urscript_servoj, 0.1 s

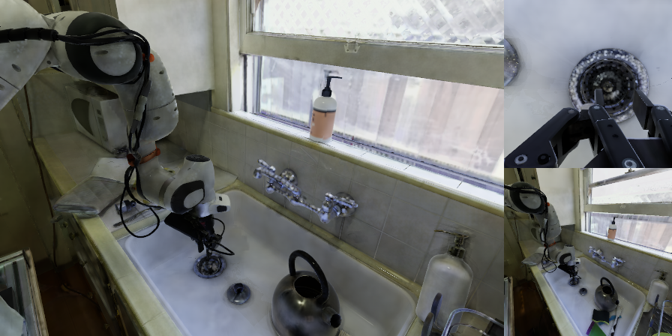R joints 9 49 0 -121 -7 170 0, 514 89 -102, -1 -2 -100, -26 97 -1, 34. Camera 174 -527 575, 59 67 -46, 76 -65 2
servoj([0.1526, 0.8638, 0.0050, -2.1034, -0.1171, 2.9744, -0.0010])
rq_move(156)

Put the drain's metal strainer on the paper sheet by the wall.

servoj([0.1353, 0.9010, 0.0190, -2.0646, -0.1309, 2.9850, -0.0297])
